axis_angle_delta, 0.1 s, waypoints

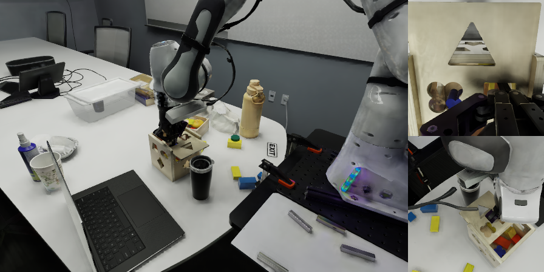R 532 158 123, -2 0 -100, 11 99 0, 1. Camera 4 610 602, 55 -64 -54, -76 -65 2

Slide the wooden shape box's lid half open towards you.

position: -1.6 -0.1 0.7; rotation: 0.09 -0.94 -0.31 1.4; gripper: 0.0
